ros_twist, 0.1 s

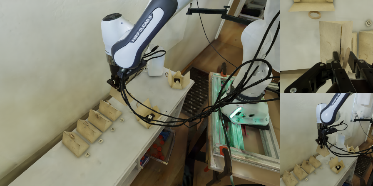R 546 85 199, 0 1 -100, 42 91 1, 23. Camera 298 571 764, 19 -64 -75, -96 -29 0

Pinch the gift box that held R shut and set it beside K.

twist: {linear: {x: 0.060, y: -0.071, z: -0.094}, angular: {x: 0.00, y: 0.03, z: 0.08}}
gripper: {position: 0.000}
